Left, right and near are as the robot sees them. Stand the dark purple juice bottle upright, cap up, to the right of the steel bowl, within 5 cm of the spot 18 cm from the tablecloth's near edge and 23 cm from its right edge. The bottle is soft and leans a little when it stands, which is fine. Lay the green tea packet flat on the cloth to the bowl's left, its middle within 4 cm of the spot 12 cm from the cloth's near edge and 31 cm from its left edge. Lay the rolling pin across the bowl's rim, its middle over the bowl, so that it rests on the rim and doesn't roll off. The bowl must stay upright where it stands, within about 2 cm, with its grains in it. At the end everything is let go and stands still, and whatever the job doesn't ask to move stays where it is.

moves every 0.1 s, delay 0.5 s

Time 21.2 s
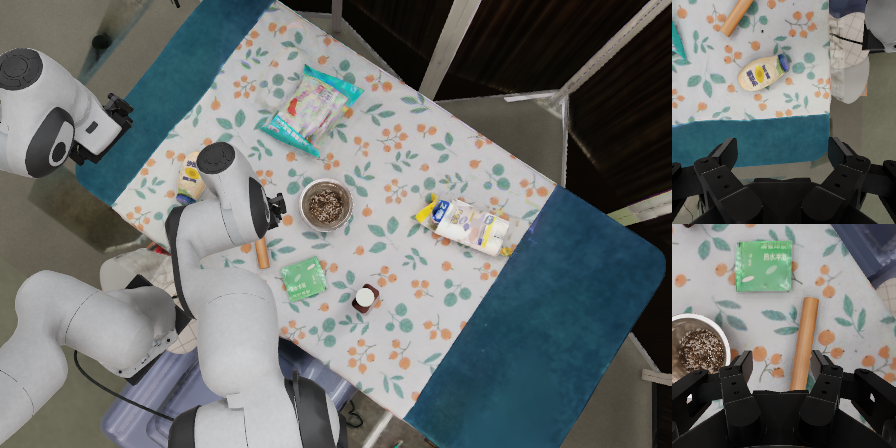C582 R451813296512598482406505466056e467688209 L381768330500600500436500423085e357683214

R494497503509507504500
R495497502509507503500
R496497502508507503500
R496496501508507503500
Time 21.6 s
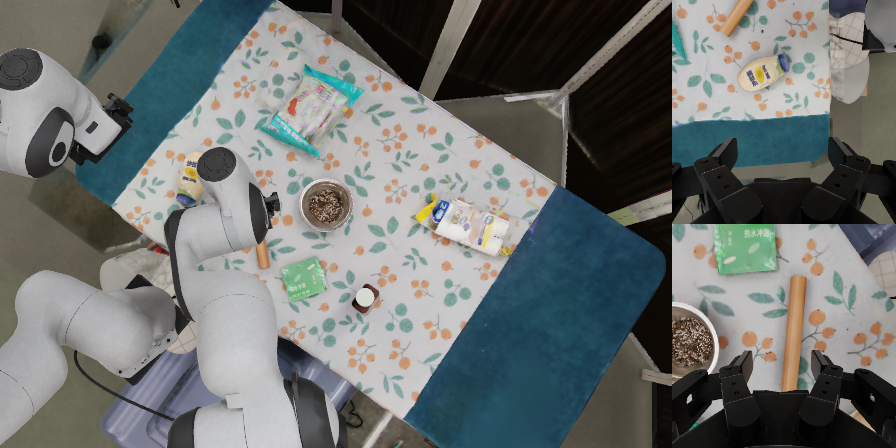C582 R446814299506599489404503472056e467688208 L381768330500600500436500423085e357683214

R498495500507505502500
R500495499506504502500
R502495497505504501500
R503495497504504501500
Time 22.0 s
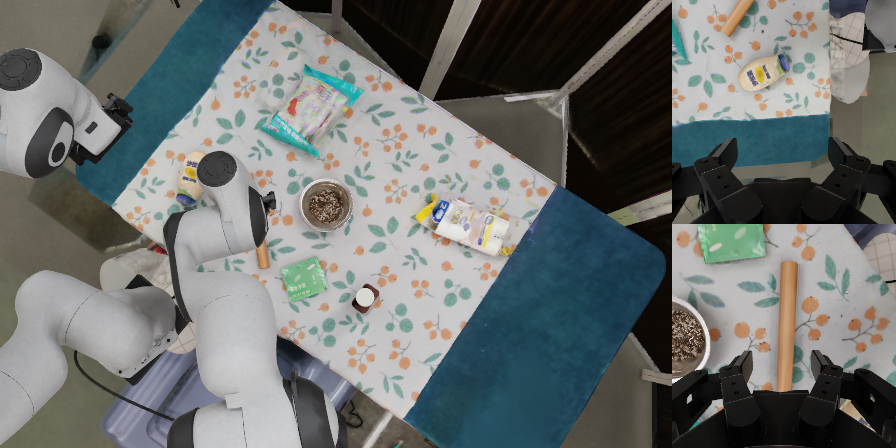C582 R444815301503600493403501475056e467688208 L381768330500600500436500423085e357683214

R503494496504504501500
R503494497504503501500
R503495496503503501500
R503496496
